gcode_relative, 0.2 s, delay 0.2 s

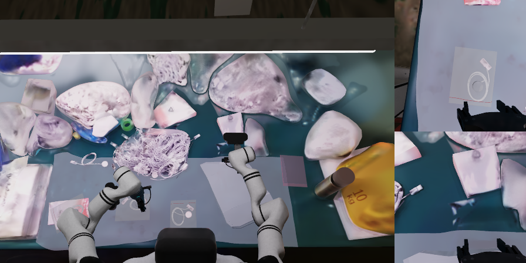R 482 -208 32, 30 0 -95, 0 -100 0, 63. L 294 191 66, 0 1 -100, 98 18 1, 64. Camera 24 -42 1283, 44 0 -90, -1 -100 0

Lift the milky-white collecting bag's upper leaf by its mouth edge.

T1 G91 G1 X-14.5 Y-0.2 Z0.6 A0.0 B0.0 C0.0 S64.2
